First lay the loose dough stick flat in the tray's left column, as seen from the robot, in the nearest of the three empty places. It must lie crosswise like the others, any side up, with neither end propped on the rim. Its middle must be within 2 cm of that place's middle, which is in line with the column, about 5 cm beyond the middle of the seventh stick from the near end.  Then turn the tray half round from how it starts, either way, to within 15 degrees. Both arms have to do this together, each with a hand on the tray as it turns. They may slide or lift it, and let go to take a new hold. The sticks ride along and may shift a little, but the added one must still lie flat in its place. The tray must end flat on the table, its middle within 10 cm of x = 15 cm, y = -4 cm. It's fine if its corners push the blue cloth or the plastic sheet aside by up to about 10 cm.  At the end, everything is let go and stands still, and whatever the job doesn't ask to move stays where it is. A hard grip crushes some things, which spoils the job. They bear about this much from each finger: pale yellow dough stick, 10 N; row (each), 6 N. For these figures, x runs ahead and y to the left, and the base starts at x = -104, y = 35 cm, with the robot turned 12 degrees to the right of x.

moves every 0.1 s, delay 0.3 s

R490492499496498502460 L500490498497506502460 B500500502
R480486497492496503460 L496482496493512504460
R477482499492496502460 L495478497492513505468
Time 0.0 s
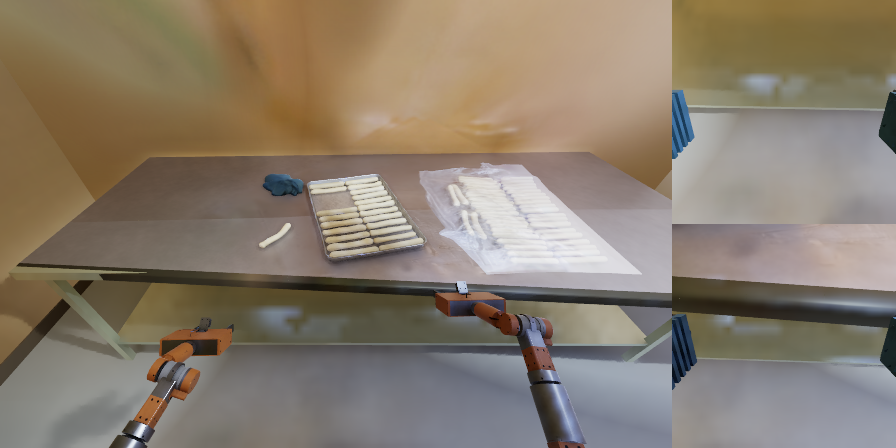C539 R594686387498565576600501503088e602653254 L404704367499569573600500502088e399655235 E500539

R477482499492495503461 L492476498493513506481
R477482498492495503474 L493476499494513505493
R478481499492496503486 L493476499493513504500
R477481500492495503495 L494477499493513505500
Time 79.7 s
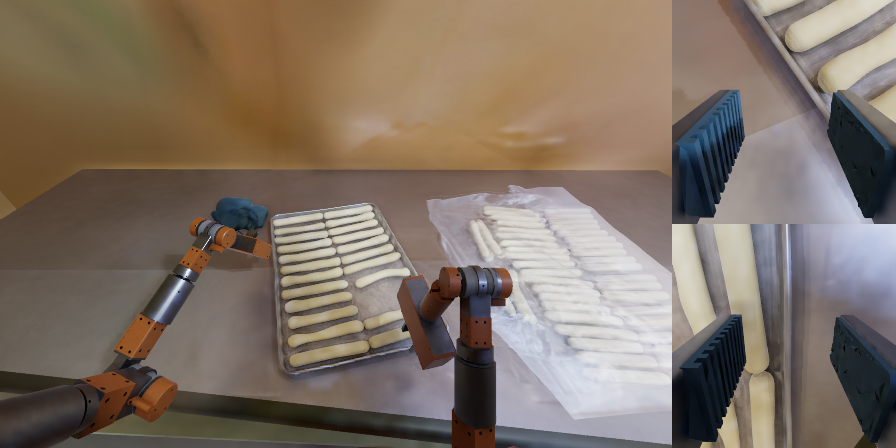C539 R544659333501598522518521404040e555646268 L437662412520581556594500466039e405633301 E500539

hold
hold
hold
hold
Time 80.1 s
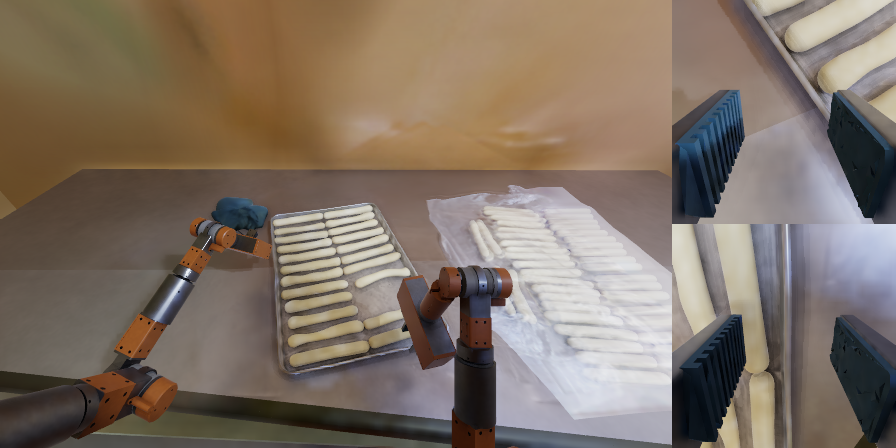C539 R544659333501598522518521404040e555646268 L437662412520581556594500466039e405633301 E500539

hold
hold
hold
hold
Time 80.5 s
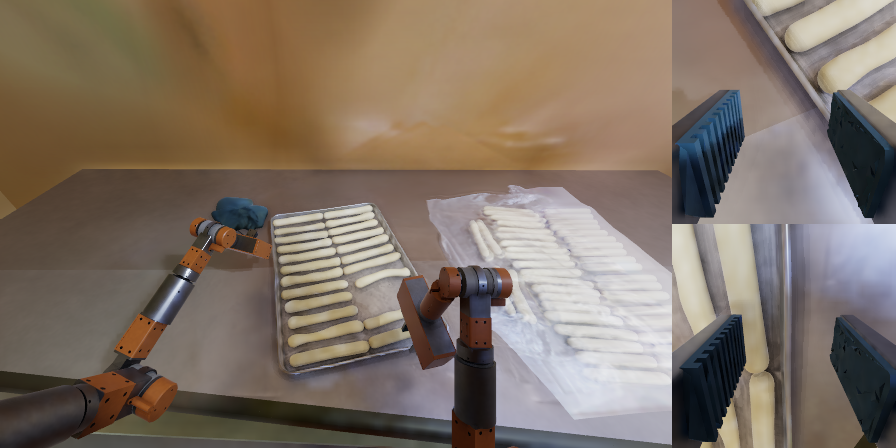C539 R544659333501598522518521404040e555646268 L437662412520581556594500466039e405633301 E500539

done
